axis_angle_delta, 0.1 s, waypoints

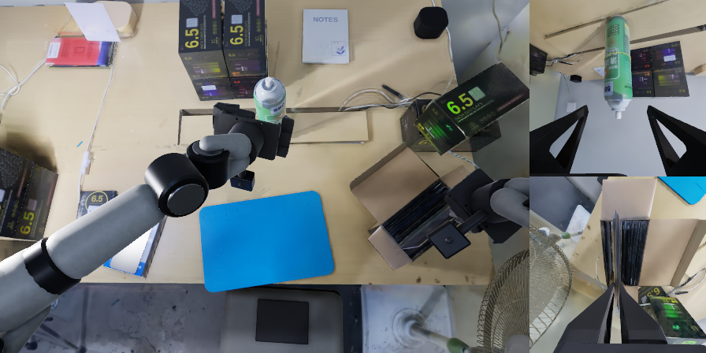R 381 -287 184, 1 -2 -100, 77 64 -1, 7. L 540 77 230, 77 -17 -61, 21 98 0, 89. Camera 267 35 750, 29 5 -96, 6 -100 -4

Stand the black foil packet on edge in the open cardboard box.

right position: -0.3 -0.1 -0.1; rotation: -0.45 -0.77 0.45 1.2; gripper: 0.0
left position: 0.1 0.0 0.0; rotation: -0.87 0.34 0.34 0.7
